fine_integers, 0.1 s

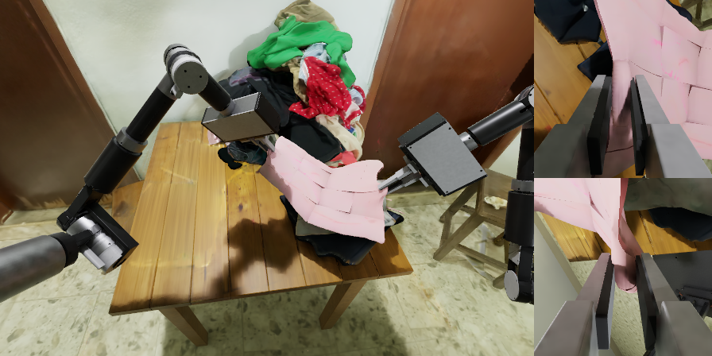R 514 -267 240, -5 68 -74, -31 -71 -63, 10. L 641 -5 248, 20 -52 -83, -33 -83 44, 9. Base. Head 0 47. Camera 143 0 672, 68 0 -73, 0 -100 0
51366,-26702,24008,-23813,3488,2070,978,64080,-451,24846,25717,-3749,3901,861,0,0,0,0,8193

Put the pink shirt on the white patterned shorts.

54690,-30897,23754,-23969,1258,2842,0,62609,-2692,24679,25765,-1244,4413,0,0,-2,5,0,8173
